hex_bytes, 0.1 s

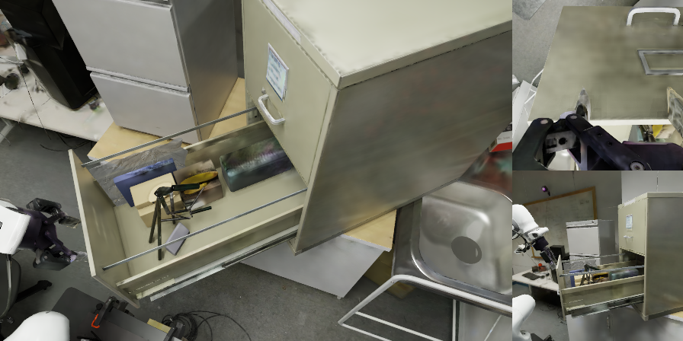R -385 703 279, 36 91 21, -42 -4 91, 82. Camera 1107, 0 83 56, 100 1 0

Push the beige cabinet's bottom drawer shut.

7A97FB82B7FD7F17FD1AD
